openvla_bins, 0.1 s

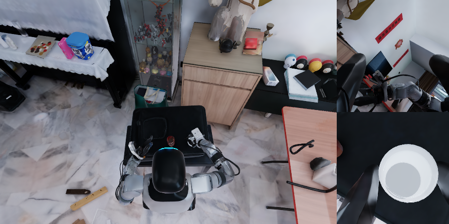R 161 173 1148, -29 -11 95, 85 -48 21, 56. L -96 161 988, 65 -75 -16, 4 24 -97, 69. Camera 1846, -2 -53 -85

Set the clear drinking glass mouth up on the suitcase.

127 126 124 129 125 129 165 129 128 129 126 129 128 253
